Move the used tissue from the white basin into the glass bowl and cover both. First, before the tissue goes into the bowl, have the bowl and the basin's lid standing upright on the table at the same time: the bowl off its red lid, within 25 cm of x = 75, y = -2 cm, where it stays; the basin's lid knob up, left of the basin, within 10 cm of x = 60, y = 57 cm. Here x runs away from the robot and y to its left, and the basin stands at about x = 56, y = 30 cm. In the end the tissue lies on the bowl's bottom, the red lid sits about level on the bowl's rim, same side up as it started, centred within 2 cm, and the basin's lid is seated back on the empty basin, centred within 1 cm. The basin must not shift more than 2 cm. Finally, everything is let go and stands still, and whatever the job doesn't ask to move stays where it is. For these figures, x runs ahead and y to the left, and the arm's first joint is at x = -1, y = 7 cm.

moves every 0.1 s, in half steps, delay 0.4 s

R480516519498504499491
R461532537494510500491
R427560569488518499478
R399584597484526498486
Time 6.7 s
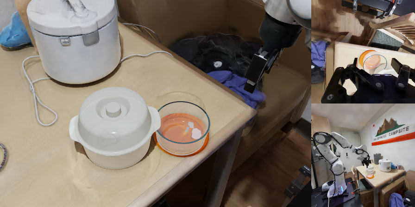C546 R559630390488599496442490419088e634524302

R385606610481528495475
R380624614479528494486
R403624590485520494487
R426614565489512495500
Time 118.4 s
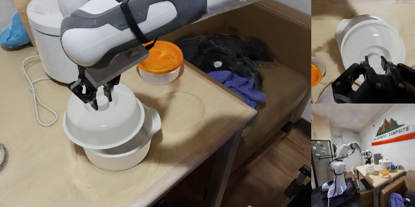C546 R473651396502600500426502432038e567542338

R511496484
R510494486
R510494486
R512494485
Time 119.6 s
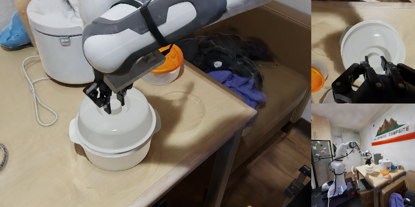C546 R478653393500600500427500432038e572538337

R496502505
R495502505
R495502503
R495502503
R495502503
R495502503
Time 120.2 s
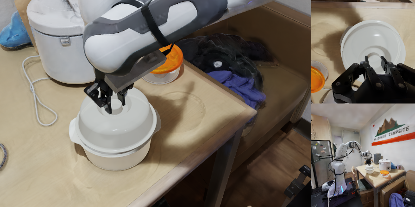C546 R478653394500600500427500432038e572538337

R495502503
R497502503
hold
hold
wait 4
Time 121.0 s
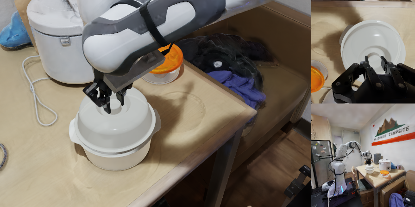C546 R477653394500600500427500432038e571539337

R502504499
R503508497
R503512497
R503514497
R503516497
R503516497
R502516499
R502516499
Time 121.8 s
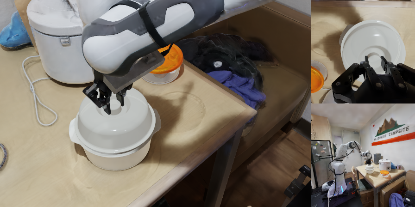C546 R477654394500600500427500432038e571539337

R502512499
R502508499
R503506497
R502506499
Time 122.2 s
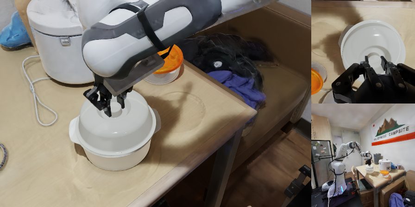C546 R478656394501600500427501432038e570540337

R505506497
R505506497
R505506497500500500514
R505506497500500500512
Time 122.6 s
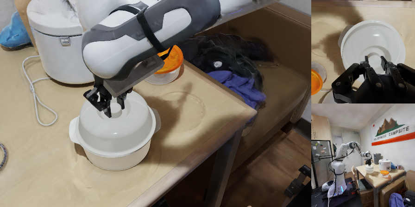C546 R477657394501600500427501432038e570540337

R505506497500500500512
R505502497498500499507
R502496499
R504496499
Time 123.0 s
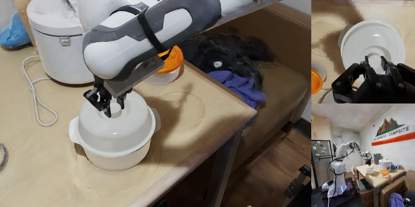C546 R477657394500600501427500432043e570540337

R504496499
R504496499
R504496499
R504496499
R502496499
R501496498
R499496498
R496496499
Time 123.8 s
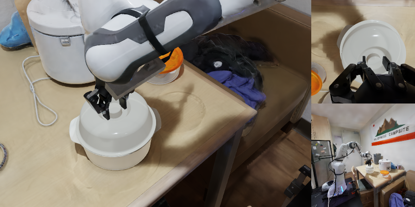C546 R478658394500600500427500432050e570540337

R496498499
R494498498
R494498498
R494498498
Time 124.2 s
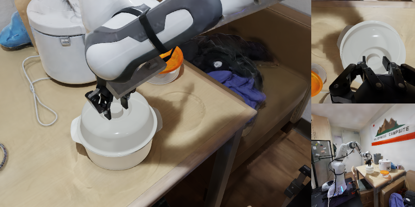C546 R479658394501600500427500432049e570540338

R496498499
R496498501
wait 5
R500470500
R500440500
R505422495502500501515
R510416492502500501515
R518424488502500501536
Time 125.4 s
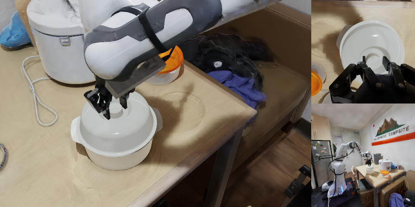C546 R478657394500600499427500431049e571539337

R521434485502500499526
R521452485502500499523
R520464487503500497517
R517482490503502497508
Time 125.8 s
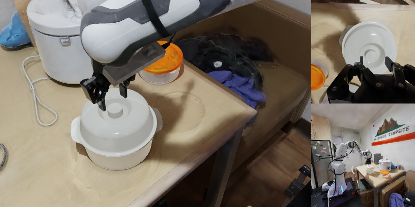C546 R478646393499600499427499431065e574537336

R516494494
R513502497
R513504497
R511504499
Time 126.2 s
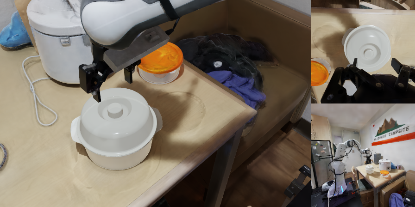C546 R479638391499600498428498431088e578534334

R511504499
R511502499
R508500500
R504498501
R501498502
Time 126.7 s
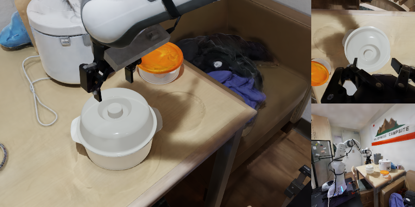C546 R480639391500600498427499431088e578534334

R499500504
R497500503
R497502503
R497502503
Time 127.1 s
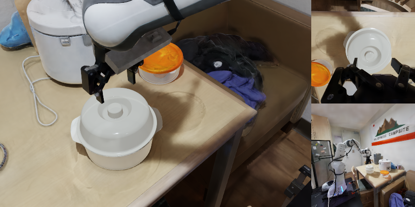C546 R481639390501600499427500432088e579533333

hold
hold
hold
hold
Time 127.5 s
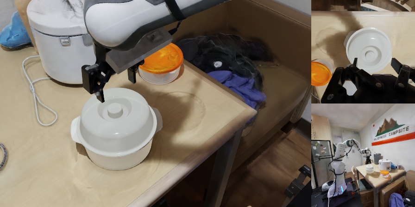C546 R481639391501600500427500432088e579533333

hold
hold
hold
hold
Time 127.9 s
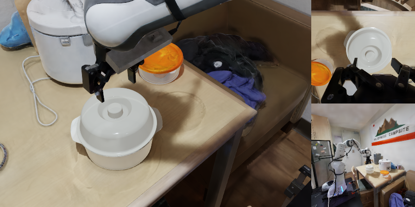C546 R481639391500600500427500432088e579533333

hold
hold
hold
hold
